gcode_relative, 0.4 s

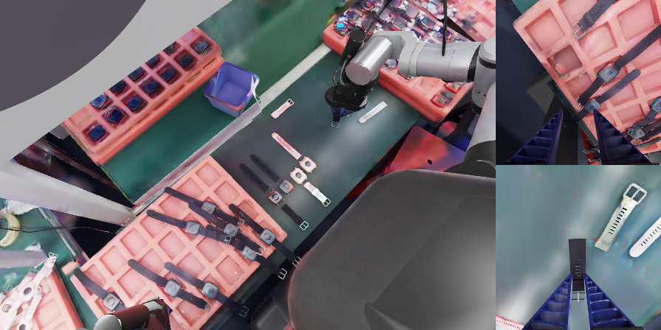R 299 -507 44, 5 -9 -99, -85 -52 0, 18. L 207 249 167, 0 0 -100, 87 -49 -1, 44. Camera 176 39 862, 24 -23 -94, -70 -71 0

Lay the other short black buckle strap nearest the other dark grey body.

T1 G91 G1 X-22.3 Y52.3 Z0.4 A0.2 B0.1 C10.0 S0.0
T2 G91 G1 X0.0 Y0.0 Z0.0 A0.0 B0.0 C0.0 S43.6
